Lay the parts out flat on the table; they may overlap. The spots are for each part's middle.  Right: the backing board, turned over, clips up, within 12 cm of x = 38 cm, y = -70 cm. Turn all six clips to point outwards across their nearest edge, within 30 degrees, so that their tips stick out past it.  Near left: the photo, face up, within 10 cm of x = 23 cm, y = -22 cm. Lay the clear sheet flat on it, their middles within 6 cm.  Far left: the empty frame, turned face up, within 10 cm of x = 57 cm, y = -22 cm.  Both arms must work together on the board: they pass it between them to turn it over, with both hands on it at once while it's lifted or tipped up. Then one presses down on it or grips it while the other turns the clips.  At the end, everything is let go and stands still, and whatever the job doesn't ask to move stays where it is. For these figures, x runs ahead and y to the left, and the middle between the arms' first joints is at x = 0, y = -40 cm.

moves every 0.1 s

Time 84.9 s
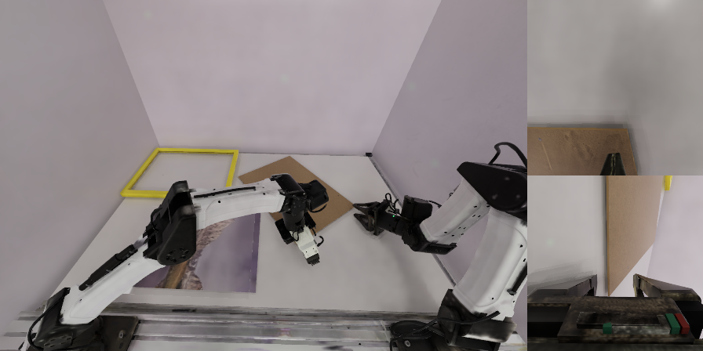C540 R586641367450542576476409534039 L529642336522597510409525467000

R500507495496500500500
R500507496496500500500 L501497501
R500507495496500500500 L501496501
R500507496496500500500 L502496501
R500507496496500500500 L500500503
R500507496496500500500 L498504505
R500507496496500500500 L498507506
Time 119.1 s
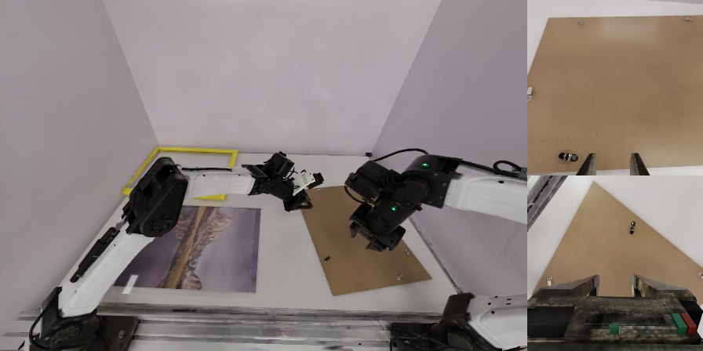C540 R563616319499599514432489573034 L542629361580559506508499400026

R477523503493500500500 L508518513499507500500
R475522504494500501505 L501520506498505501500
R473520506494500502505 L497519500498504501500
R469525506492499501500 L499515498498503500500
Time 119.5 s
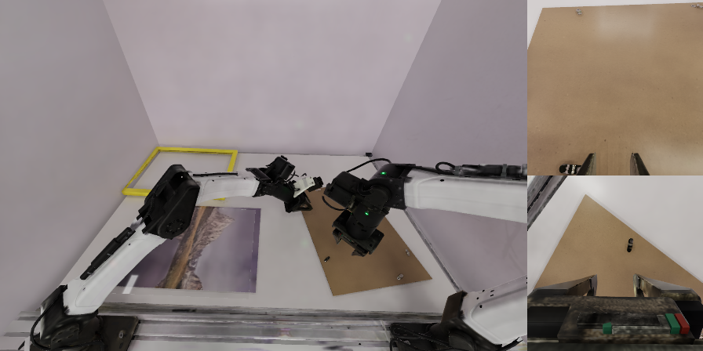C540 R555628319502600504431499572039 L544636365580560504505500400026

R473518506494499501500 L500513499499503499500
R478515506497499502500 L499513499498503500500
R485511505499500503500 L499511498498503500500
R487513505 L498507498
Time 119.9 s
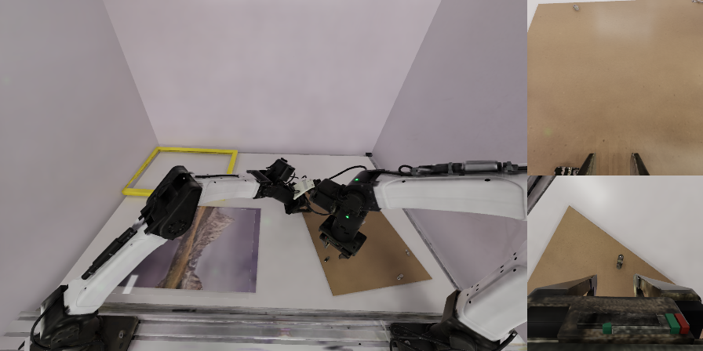C540 R550634321502600500430501571039 L544638365580560503504500400026

R491512503 L499504499
R494512500 L499503499
R498511498 L499503500
R500512496 L498503500
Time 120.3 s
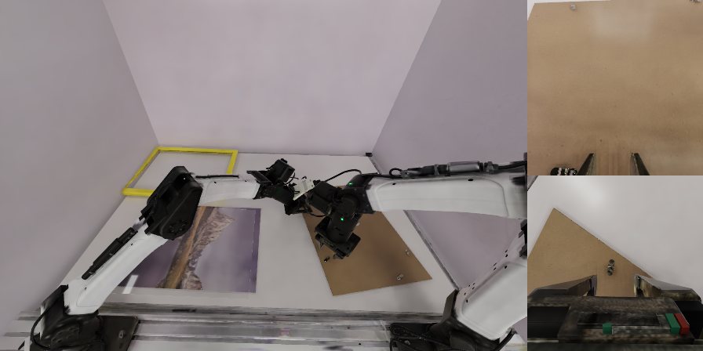C540 R548638323500600502430499572039 L544639364580560501502499400026

R501512496497500499500 L499502501
R501512496497500499500
R501511496 L500497501
R502511496 L501496500
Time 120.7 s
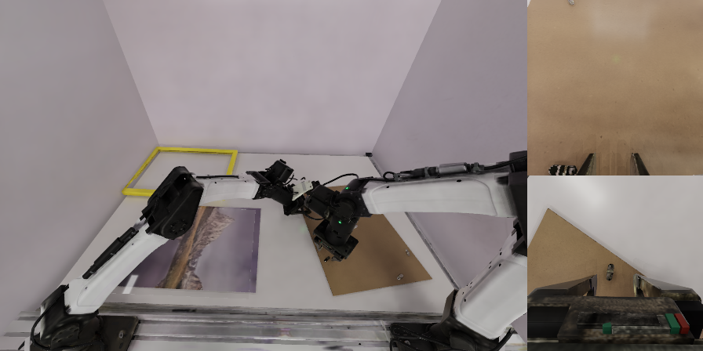C540 R547641323500600501430499572039 L543640365580560500502498400026

R502508496 L501496500
R502505496 L501497500
R502502496 L501498500
R503501495
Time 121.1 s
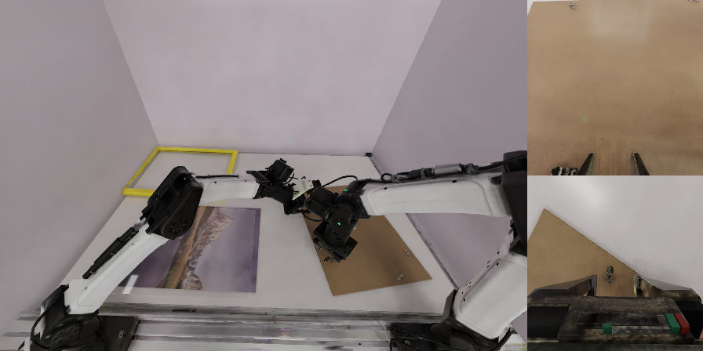C540 R547642323499600501430499572039 L544639365581559500502498400026

R503501495
R503501496
R503501496
R504501496
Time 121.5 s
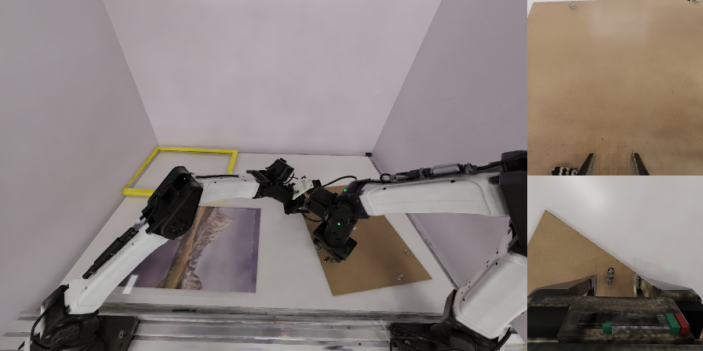C540 R547643322500600500430500572039 L544639365581559500502498400026

R503500497
R503500498
hold
hold
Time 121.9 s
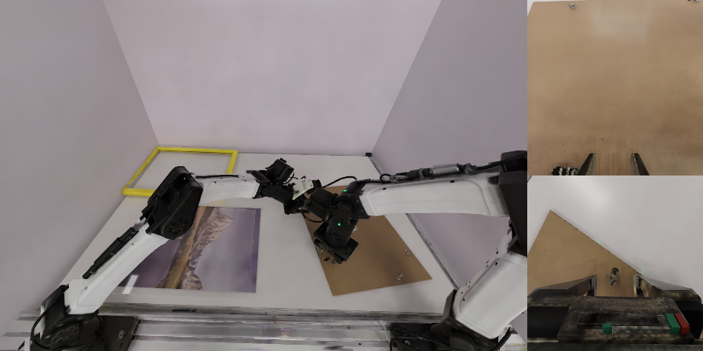C540 R548643321501600499430501572039 L544639365581559500502498400026

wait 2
R500503501 L500507500
R500507501 L500514500
R500510501 L501519500
R498513502 L501522501
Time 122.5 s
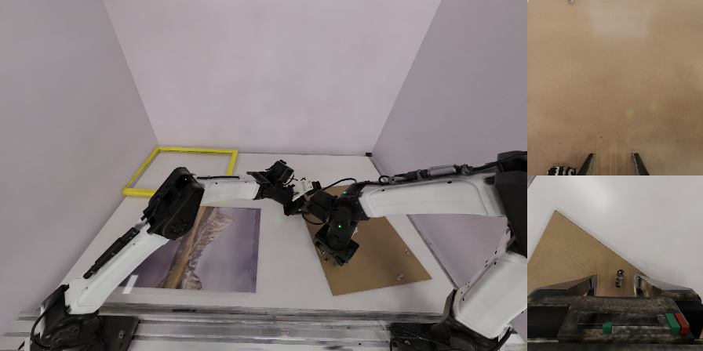C540 R549645320502600497430504572039 L544642365580560500502497400026

R496513504 L501520501
R494512506503500502500 L501515501
R493509507503500503500 L502512501
R493507507503500503500 L501511501
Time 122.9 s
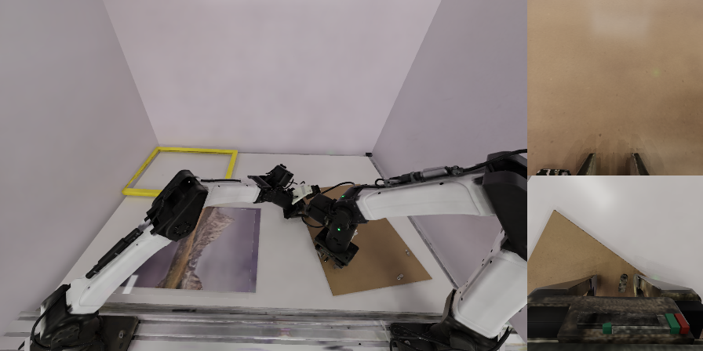C540 R550647320503600496430505571039 L544645365580560500502497400026

R495508507503500502480 L500512501
R494508506503500502480 L499511500
R495508505502500502473 L499511499
R500507501500500500485 L498511499
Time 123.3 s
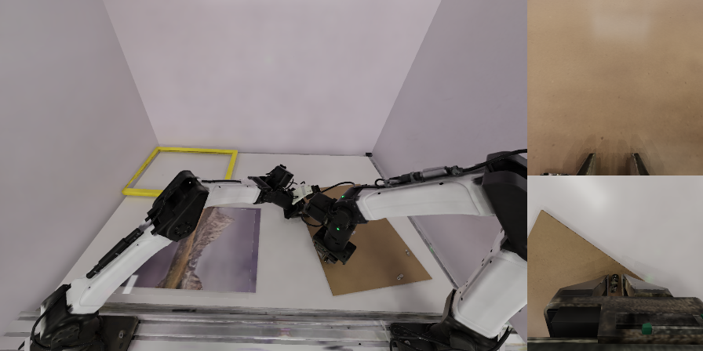C540 R548647321500600499430501572010 L544646365581559500502498400026

R501508501500500500492 L498511498
R501506501 L498511499
R501506501 L498511498
R500506500 L497510498
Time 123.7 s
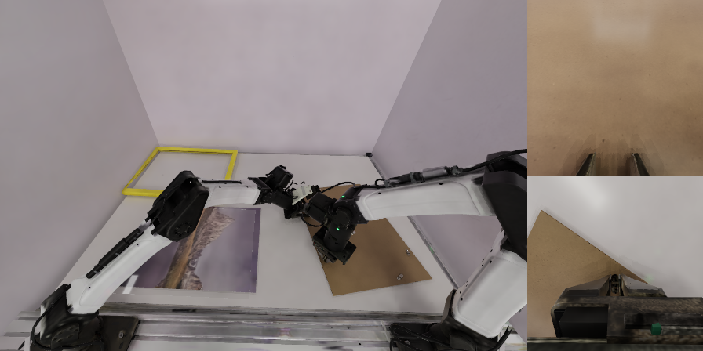C540 R548647321500600499430501572007 L545646366582558501501500400026

R499505500500479500500 L497510498
R499505501500458500500 L496510498498499502500
R499505501500439500500 L496510498498499503500
R498504501500429499500 L496510497498499503500
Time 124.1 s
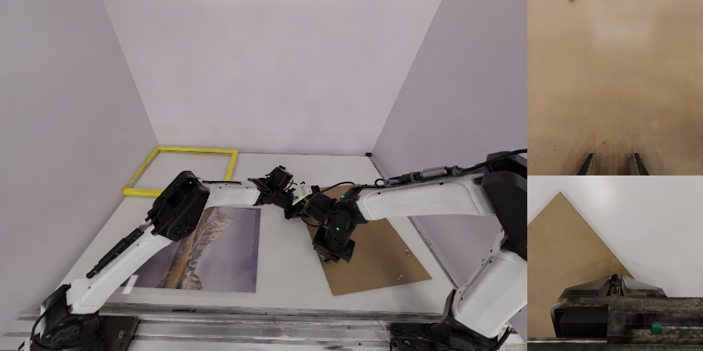C540 R547647321500600499411500545007 L545646366583556501501500400026

R498504501500424499500 L495509497498499504500
R497504501500421499500 L495509498498499504500
R498503501500420499500 L495509498498499504500
R498503501500419499500 L495509498498499503500
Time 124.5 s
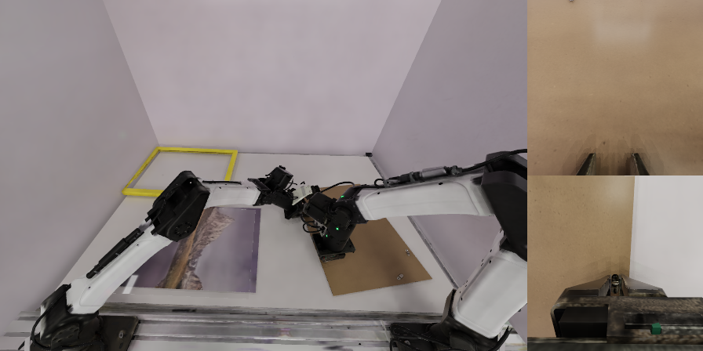C540 R547647321499600499401499485007 L545646366583556501501501400026

R498503500500419499500 L496508498498499503500
R498503500500418499500 L496507499498499503500
R498502499500418499500 L496507498498500503500
R498502499500418499500 L496507498498500503500
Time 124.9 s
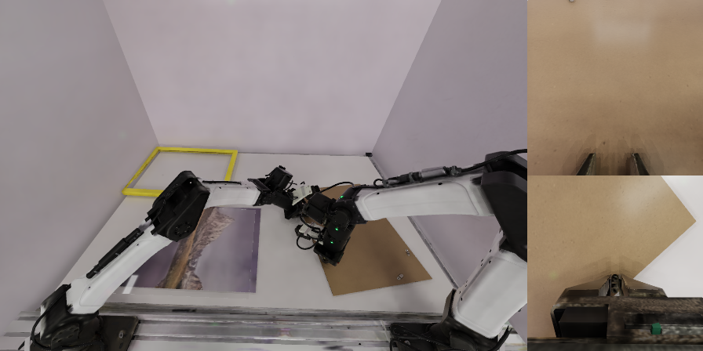C540 R547647319499600499437499423007 L545646366583556501501501400026

R499502499500418499500 L496507498498500503500
R499501499500418499500 L497507498498500503500
R499501499500440499500 L497507498498500503500
R499500499500461499500 L497507498498500503500
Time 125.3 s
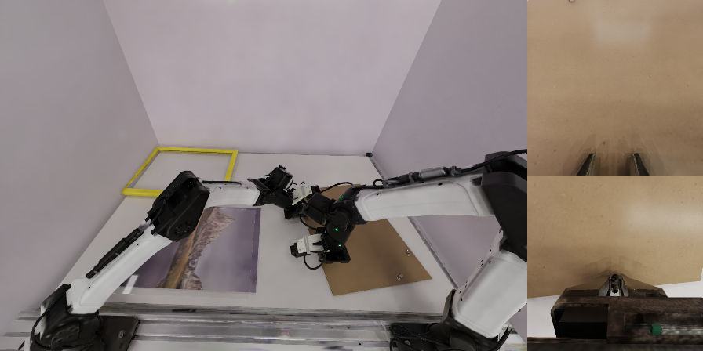C540 R547647319499600499507499400007 L545646366583556501501501400026

R499498500500479499511 L497507498498500503500
R499496500500488499511 L497507498498500503500
R499491501500493499519 L497506498
R498487504501496500511 L498506498
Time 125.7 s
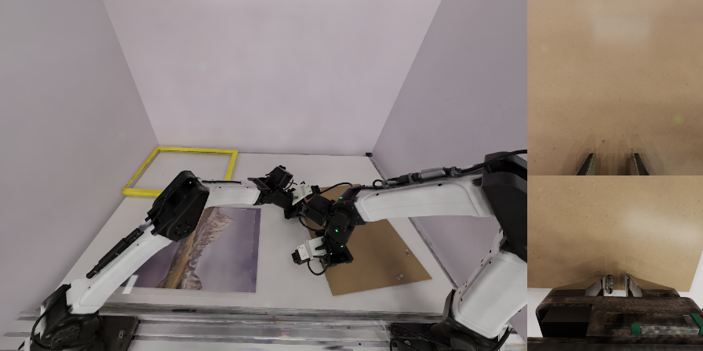C540 R548647317501600497519497402020 L545646366582557501501500400026

R497481505502497501509 L498491499
R495476507503498501500 L498475498
R505472506503491502500 L498461499
R515470504503484503500 L499447499
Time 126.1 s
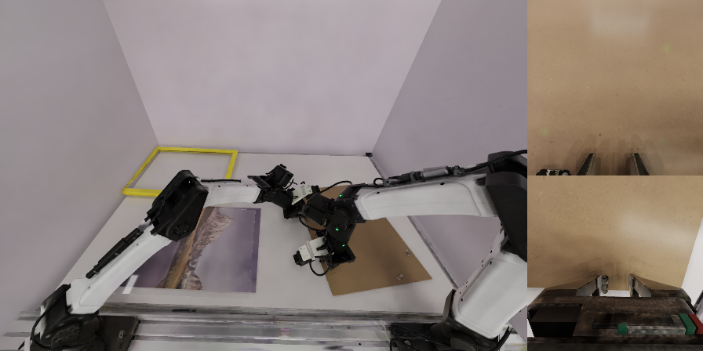C540 R550644316503600495523494403029 L543646365579561499501497400026

R533472500504481504500 L504438494501500497500
R548477495503480503500 L510430489504500494500
R562485489502483501500 L520430473506500491500
R565490488502485501500 L528431458508500488500
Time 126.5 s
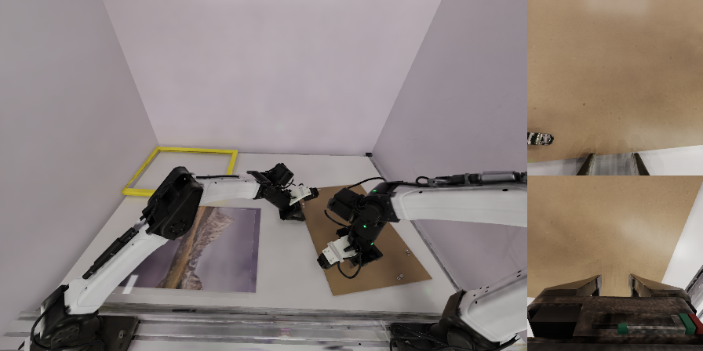C540 R562640314501600496535496406029 L538646361571570496504490401026

R567494488502490501500 L540428445510501484500
R567497488502493501500 L548427441512501480500
R563501489502495501500 L548433456513501478500
R559505489502496501500 L544439473512499476500
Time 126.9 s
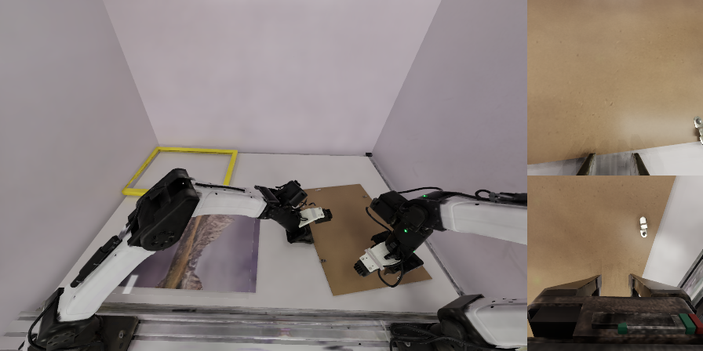C540 R584640309500600497534497406029 L541646338566575493502490401026

R549508491502493500500 L538450495511498476500
R540509493502489500500 L533460507510498476500
R523505499503488501500 L532460508509499478500
R511501505504489501500 L530460507509500479500
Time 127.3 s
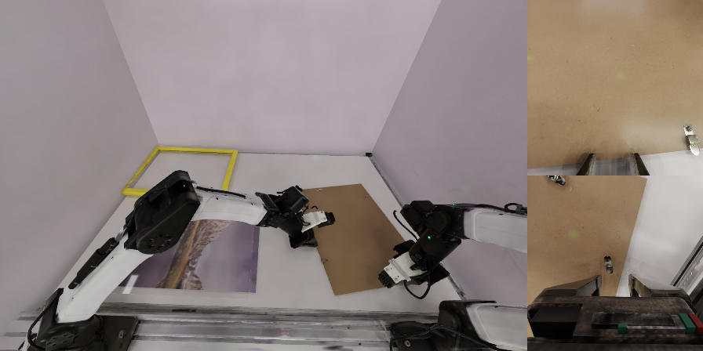C540 R599643303500600494536494407029 L544646336570572497503492400026

R502497510505492500500 L528459506508500481500
R500496511506495500500 L528459506508501481500
R500496510505497500500 L527460505508501482500
R500496509505497500500 L527460505508501482500
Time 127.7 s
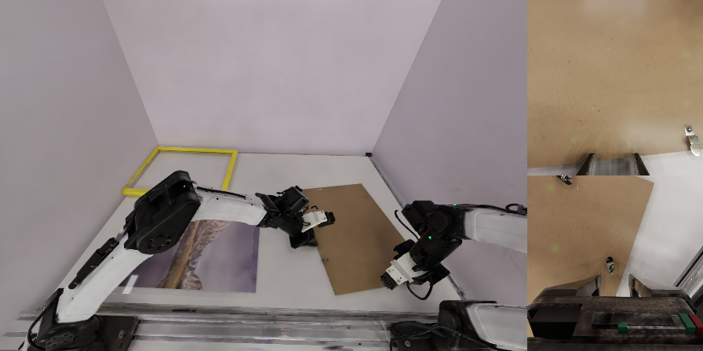C540 R599644304500600495540496409029 L544646336571571498504493400026

R500496508504498500500 L526460505508501482500
R500497506503499500500 L525461506508501483500
R500498504 L524461506507501484500
R500498503 L522462507507501485500
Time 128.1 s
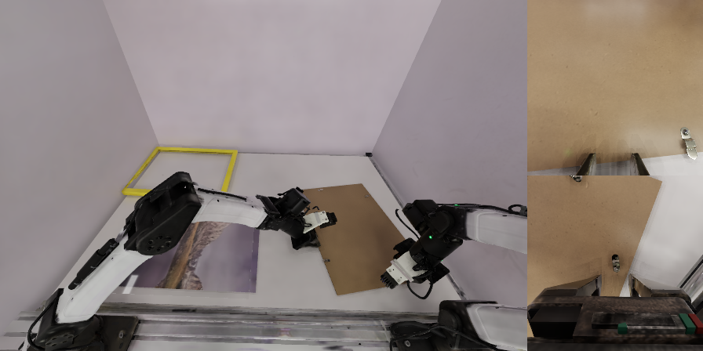C540 R599643305500600497542498409029 L546645335573569498504494400026

R500498503 L519464508506501486500
R500498503 L516467510506501487500
R500498503 L513470510505500489500
R500498502 L510474509504500491500
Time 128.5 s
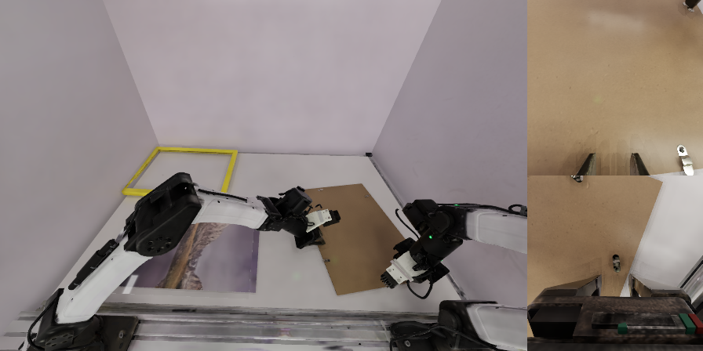C540 R599643306500600498542498409029 L549642336577564500503497400026

R500498502 L507478507503500494500
L504482505502500496500
L503485503501501497500
L502490502
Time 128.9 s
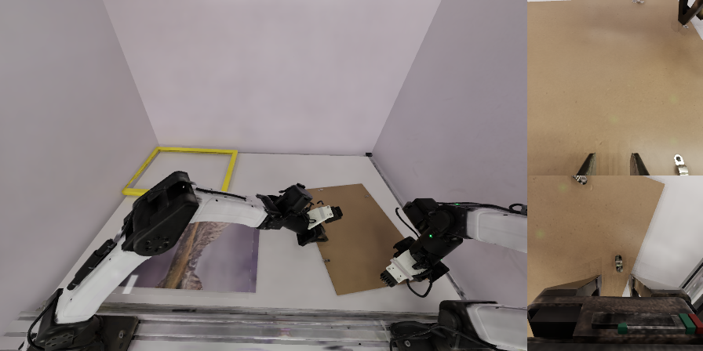C540 R599643306500600498542499409029 L551638336580560501502498400026

L502495501
hold
hold
L499503501
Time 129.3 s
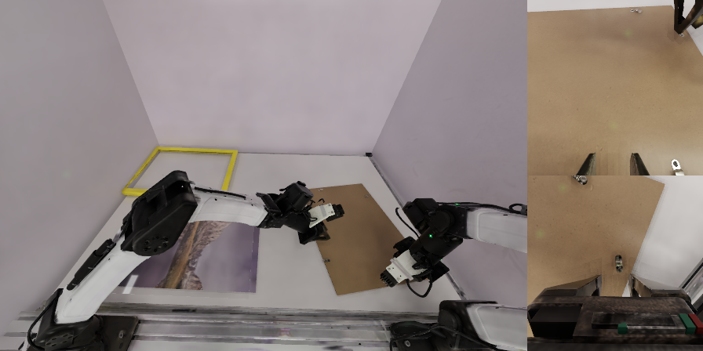C540 R599643306500600498542499409029 L552636336581559500501499400026

L498504500
L498505500
L498505500
L498505500
L498504500
L498504500
R503502500500501500500 L500512500
R506504501500502500500 L503519501500499501500
R509506502500504500500 L505526501
R511507503500504500500 L507534501500498501500
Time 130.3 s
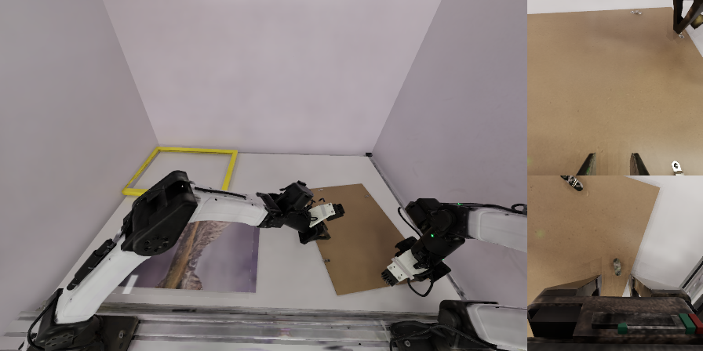C540 R600643306500600499539499408029 L552636336581558501501499400026

R507511503 L507538501
R504513502 L504541500499498502500
R502515501 L502537501499498502500
R501517499 L503530501
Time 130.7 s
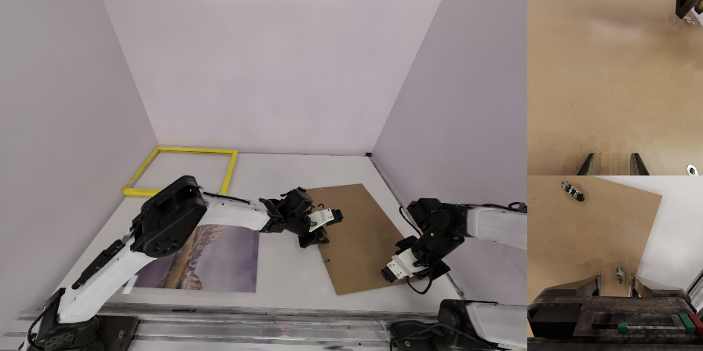C540 R602644308500600500537500407029 L553642337581559500501499400026

R501518496 L503524501
R501517495 L503522500
R501513496499499500489 L502520501
R501511496499499500489 L502519500
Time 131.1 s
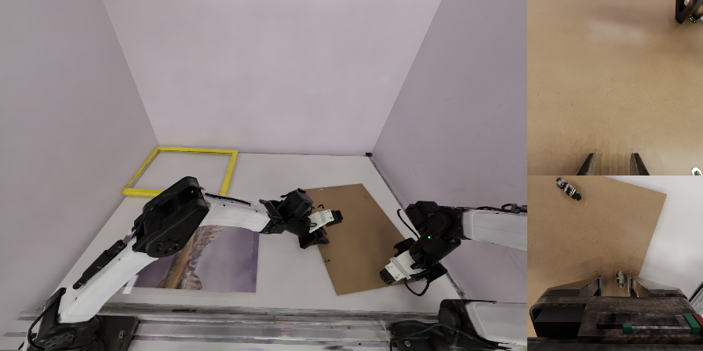C540 R602647308500600499537500407023 L553643337581559501501499400026

R501509496499499500479 L501520500
R501509496499499500486 L501520500
R500509496499499501493 L500519501500498502500
R499509498 L499513501
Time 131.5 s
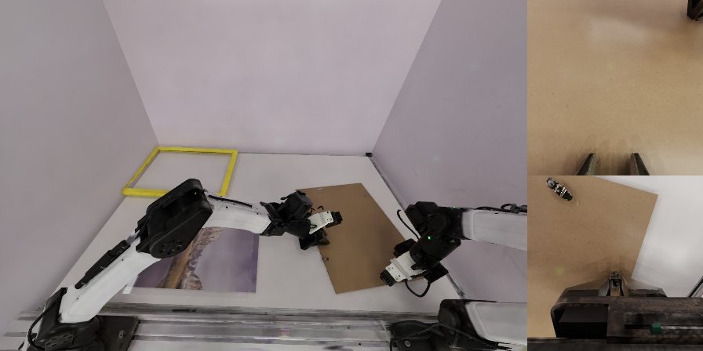C540 R602647307500600498537498407007 L554646338582558502502499400026

R499509498 L498511500500498502500
R499508498 L497511499499499503500
R500508497500522501500 L496510498499499503500
R500507496500543501500 L496510497499500503500
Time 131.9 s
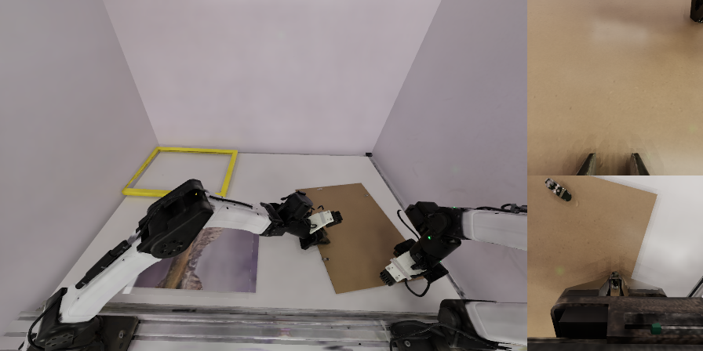C540 R602647307500600498532498405007 L554646338582557502503500400026

R500507496500563501500 L496510497499500503500
R500506496500574501500 L496510497499500503500
R499506496500579501500 L496510497499500503500
R499505497500582500500 L496510497499500503500
